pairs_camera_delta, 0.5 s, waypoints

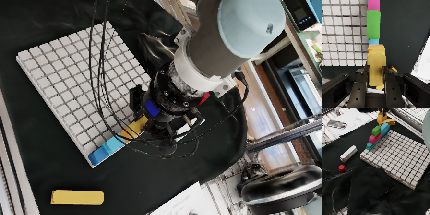R -49 40 622, -41 39 83, 61 79 -7, 22. Camera 768, 41 -38 -83

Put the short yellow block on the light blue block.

position x=-21 y=+10 z=+40 rotation rx=-0.4 ry=+0.3 rz=+0.8 grip=-22
